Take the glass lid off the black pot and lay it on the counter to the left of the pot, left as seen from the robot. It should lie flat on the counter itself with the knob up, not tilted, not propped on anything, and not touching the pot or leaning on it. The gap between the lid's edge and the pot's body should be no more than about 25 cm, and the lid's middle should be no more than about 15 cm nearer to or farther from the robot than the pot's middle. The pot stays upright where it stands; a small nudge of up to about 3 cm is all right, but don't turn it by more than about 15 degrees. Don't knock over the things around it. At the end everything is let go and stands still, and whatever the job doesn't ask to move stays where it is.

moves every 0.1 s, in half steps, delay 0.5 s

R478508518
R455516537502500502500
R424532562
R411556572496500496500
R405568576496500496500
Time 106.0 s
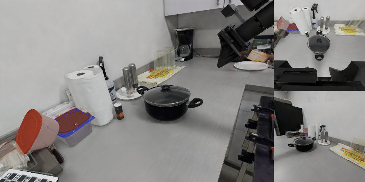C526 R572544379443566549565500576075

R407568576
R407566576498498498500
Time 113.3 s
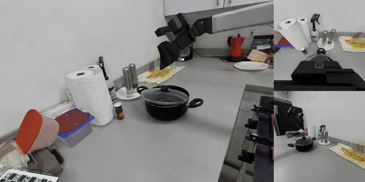C526 R520555417436556553564500577005

R507570491475494509500
R499570490475492511500
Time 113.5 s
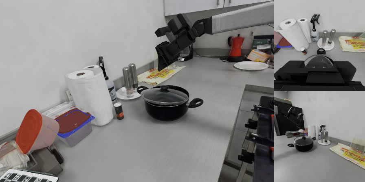C526 R520556417436556553564500577040

R495570487479494508500
R496576485481494504500
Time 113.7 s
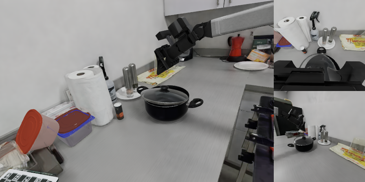C526 R521560417436557551564504577069

R498576486484496498500
R497576488486496496500
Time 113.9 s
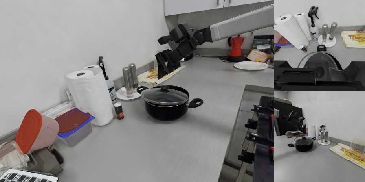C526 R522566418435559548564509576075

R499568490489496495500
R499560492491496495500
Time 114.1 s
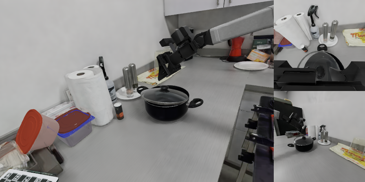C526 R522568418432558545563514576075

R499554492492496497500
R499550492492496497500
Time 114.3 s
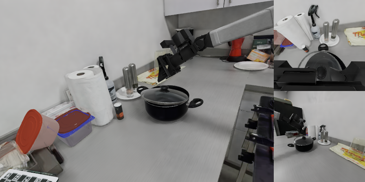C526 R522570417430557544562517577075

R501550490491498495500
R501546490491498495500
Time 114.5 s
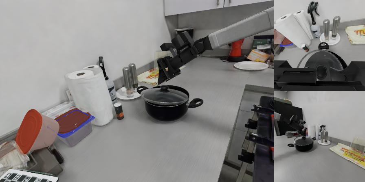C526 R521573417430558543562518576075

R501544490491498495500
R501544490493496495500
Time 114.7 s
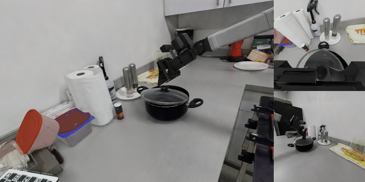C526 R521575417430558542562518576075

R503544490493496495500
R503538492493496495500
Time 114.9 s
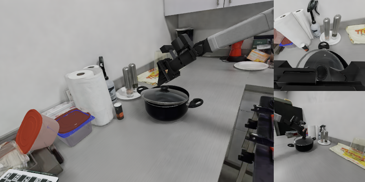C526 R521575417430557543562519577075

R501524494
R500506498
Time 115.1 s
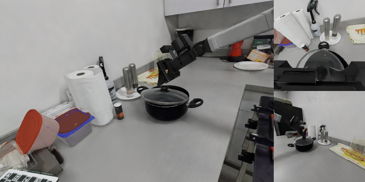C526 R521575417430557542562519576075

hold
R502496500
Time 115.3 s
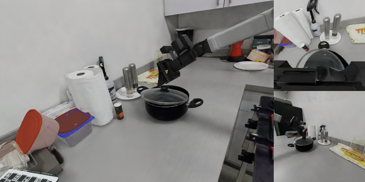C526 R521577416430558542562519576075

R502496502
R502496502
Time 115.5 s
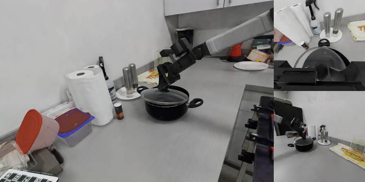C526 R521581416431560540561520576075

R502496502
R502496502
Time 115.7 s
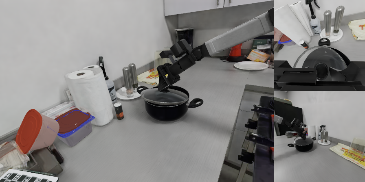C526 R521581415431561539561520577075

R502496502
R502496502
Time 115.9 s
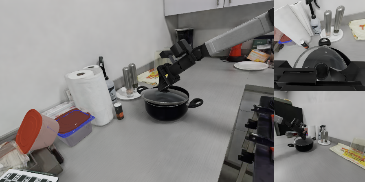C526 R521581415431561539561521577075

R502496502
R500496502
R500496502
R500496502
R500496502
R500496502
R498496500
R498496500
R498496500
R498496500
R500496500
R502494504502500500485
R503494506502500500485
R503494506502500500460
R502494504500500500460
R500494502500500500460
R496494500502498502460
R496494500502498502460
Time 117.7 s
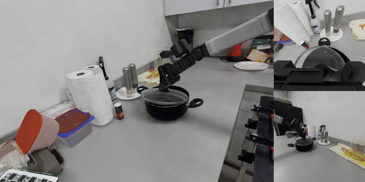C526 R521581416431561539561521576059

R498494500500498502460
R498494500
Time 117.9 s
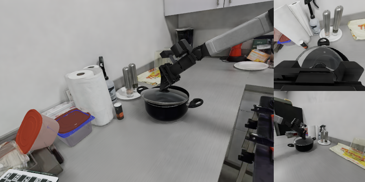C526 R522581416431561540562520576044

R496494500
R496494498
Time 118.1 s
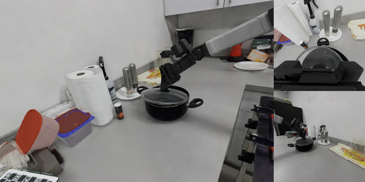C526 R522582416431561540562520576042

R498494500
R498494500
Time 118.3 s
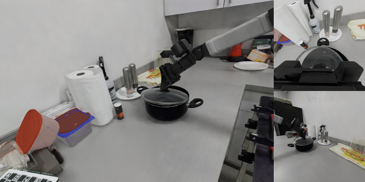C526 R522582416431561540562520576042

R498494500
R496494500
R496494500
R496494500
R496494500
R496494500
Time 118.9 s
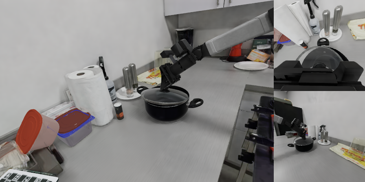C526 R522582416431561539562521576042

R496494500
R498494500
R496494500
R498496500
R498494500
R498496500
R498496500
R498496500
R498496500
R498496500
R498496500
R498496500
hold
R500496502
R495488506
R491480507
R487464511
R482448514
R482428516507504505490
R483416512507504507490
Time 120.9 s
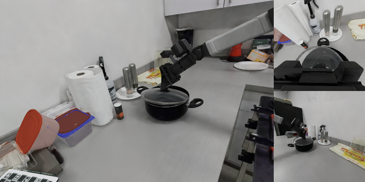C526 R522581416431561539561521576042

R485412504509504507490
R488412497507504505490
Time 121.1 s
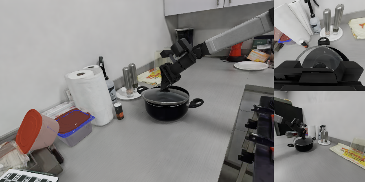C526 R523581416432563537561521576042

R491430495507504505490
R486442500509504507490
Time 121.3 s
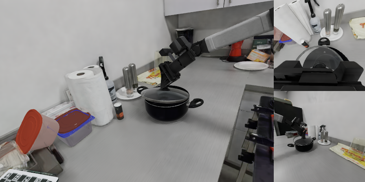C526 R522578416432564536561522576042

R487452505511506507490
R489454507511506507490
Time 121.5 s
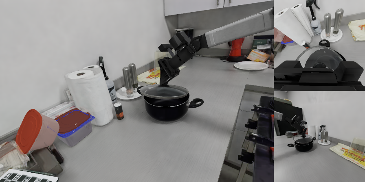C526 R522573416432564536561522576042

R491456507509506507490
R493456507509506507490
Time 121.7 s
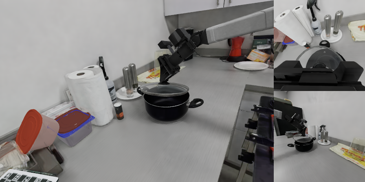C526 R522570415433565535561522576042

R493458507509506507490
R495464506507504507490
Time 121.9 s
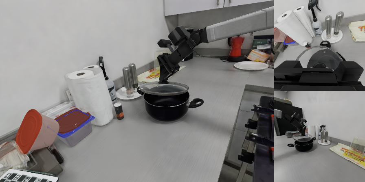C526 R521569415432565535560522577042

R498468504506504505490
R500470502504502504490
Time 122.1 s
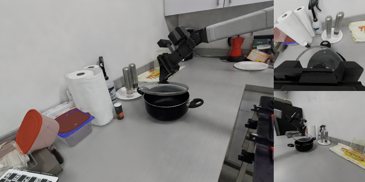C526 R521569415433565535561521577042

R500472500504500504490
R502478498
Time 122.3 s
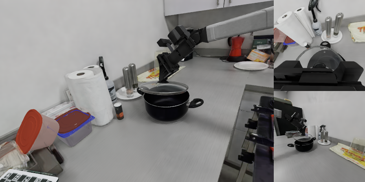C526 R521568415433564536561521576042

R502486498
R500496498
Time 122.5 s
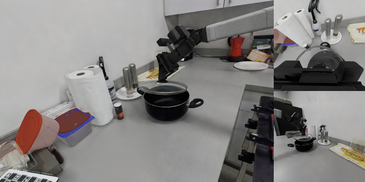C526 R520567416433564538562520576042

R500504498
R500508498
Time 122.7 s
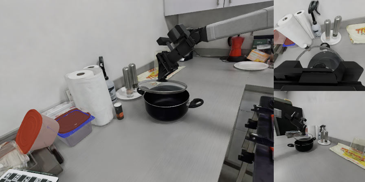C526 R520566416432563539562520576042

R500508498
R485506472502494500490
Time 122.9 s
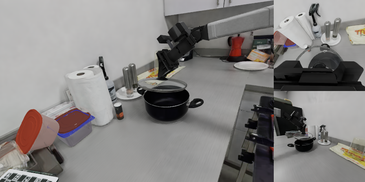C526 R520564416432561540562520576042

R468504444504488500490
R449504404508480499490
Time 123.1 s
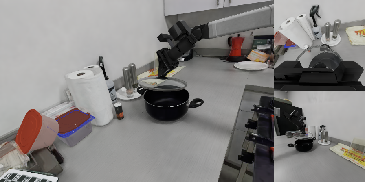C526 R520563416431561540562520576042

R438512370509474493490
R436522358509472491490
R437530364511472489490
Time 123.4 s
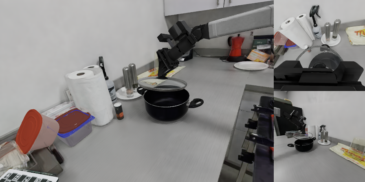C526 R520563416431561540562520576042

R446538377511476489490
R450540390516478488490
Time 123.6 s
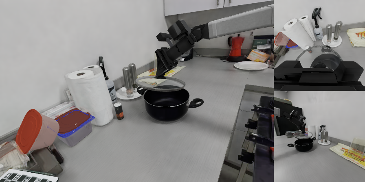C526 R517561413429558540560519578042

R452548396517480488490
R448558395517480488490
